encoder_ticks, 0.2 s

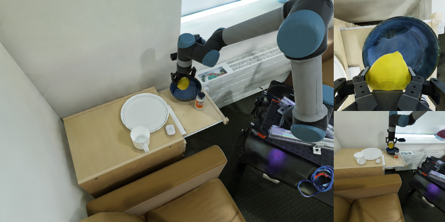R joints -185 -59 101 -132 -90 36, 616 83 131, -1 -1 -100, -65 -76 1, 61. Camera 306 805 1042, 27 -47 -84, -87 -49 0
-53,1374,3200,549,1022,2455,61

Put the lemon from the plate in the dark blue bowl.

-83,1370,3238,510,1022,2424,21
